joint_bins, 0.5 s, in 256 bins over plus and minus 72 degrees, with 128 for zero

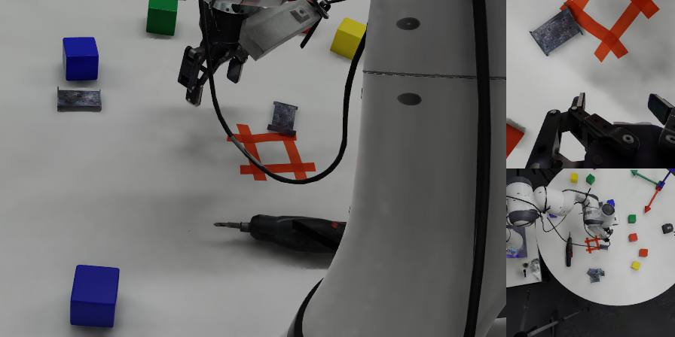R joints 2 37 -3 -104 2 140 -43, 644 -16 45, -2 -1 -100, -64 77 1, 84. Camera -121 205 701, 65 -27 -71, -19 -96 20

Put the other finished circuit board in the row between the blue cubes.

107 132 134 131 122 129 78 255
